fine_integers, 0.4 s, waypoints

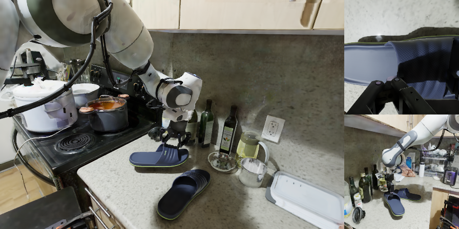R 589 148 95, -19 14 -97, 80 -56 -23, 58. Camera 174 -359 559, 58 70 -41, 78 -62 3
58871,14814,9466,-25935,-13540,1480,5769

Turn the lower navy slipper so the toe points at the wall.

58474,14787,9769,-25692,-14230,1618,1901
